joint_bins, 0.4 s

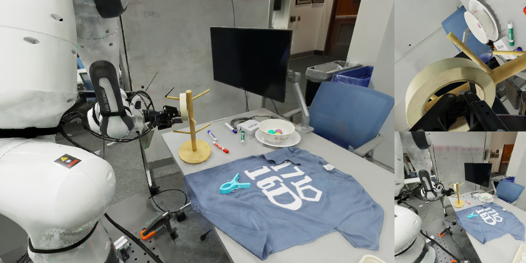R joints 37 23 28 -134 -107 101 97, 438 397 247, 97 -11 -22, -12 58 -81, 44. Camera 87 -339 619, 44 76 -48, 84 -53 -7

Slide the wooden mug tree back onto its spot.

128 128 128 128 128 128 128 128
